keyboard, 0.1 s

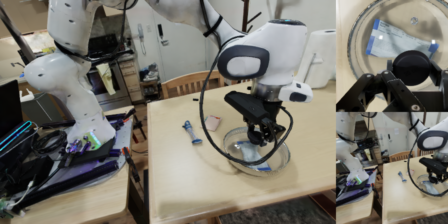R 242 392 372, -2 100 2, -25 -2 97, 55. Camera 479, -9 53 84, 99 17 0

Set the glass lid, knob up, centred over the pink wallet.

> a9 r8 w21 x40
